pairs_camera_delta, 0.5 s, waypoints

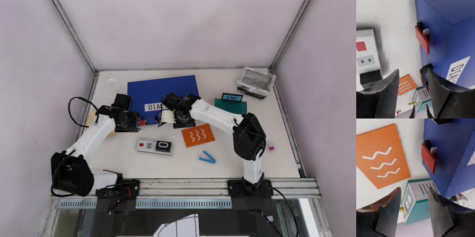R 59 4 965, -1 18 98, -12 -98 18, 38. L -195 27 955, 3 17 98, 1 -99 17, 40. Camera 962, -3 -50 -86

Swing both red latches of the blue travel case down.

R: position x=-1 y=-9 z=+15 rotation rx=+0.1 ry=+0.0 rz=+0.0 grip=-1 | L: position x=+0 y=-4 z=+15 rotation rx=-1.2 ry=+0.1 rz=+0.8
